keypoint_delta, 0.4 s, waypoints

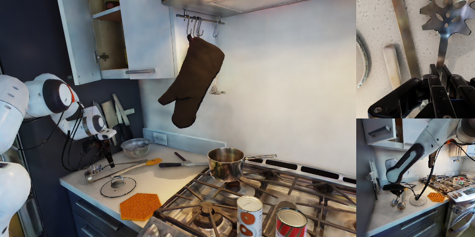R -411 529 1091, 19 98 5, -43 4 90, 10. Camera 568, -2 26 97, 100 8 0

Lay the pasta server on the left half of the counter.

R497513509496500516504498498
